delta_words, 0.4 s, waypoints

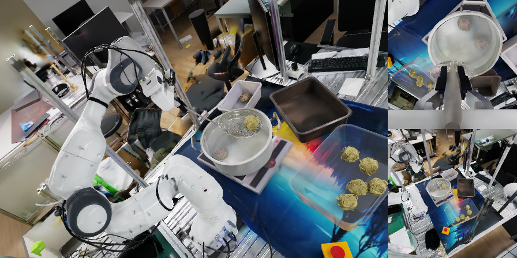R -262 544 699, 27 96 -1, -12 5 99, 12. Camera 1006, -27 66 70, 93 38 0

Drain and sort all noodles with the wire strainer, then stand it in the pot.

R right 87 down 5 near 69 tipnear 5 cw 2 close 12
